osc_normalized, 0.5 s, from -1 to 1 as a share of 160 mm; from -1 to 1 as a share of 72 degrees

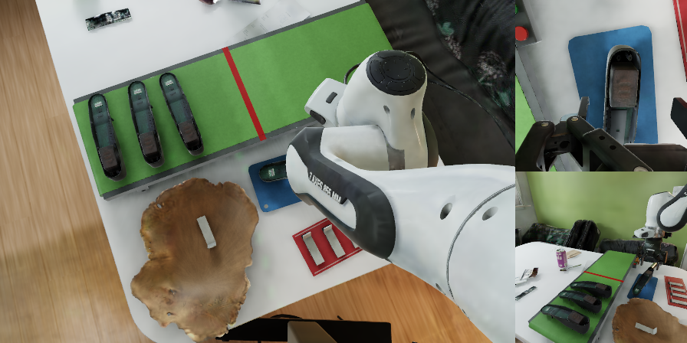R 524 19 97, -2 -1 -100, -98 -18 2, 80. Camera 298 178 854, 24 0 -97, 5 -100 1

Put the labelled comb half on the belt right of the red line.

[0.001, 0.001, -0.001, 0.000, 0.004, 0.000, -0.81]
